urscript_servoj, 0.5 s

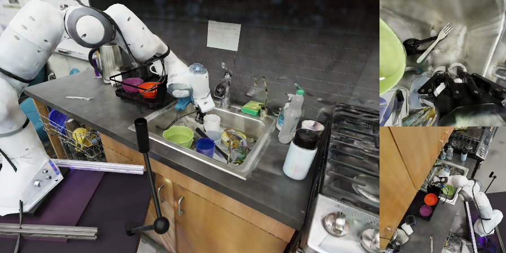R joints -57 46 1 -95 38 154 20, 601 438 83, 8 40 -91, 29 87 40, 34. Camera 594 -501 644, -5 84 -54, 100 7 1
servoj([-0.9865, 0.7951, 0.0143, -1.6560, 0.6640, 2.6825, 0.3410])
rq_move(156)

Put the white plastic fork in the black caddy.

servoj([-1.0059, 0.6899, -0.0008, -1.8138, 0.6743, 2.5892, 0.3901])
rq_move(155)
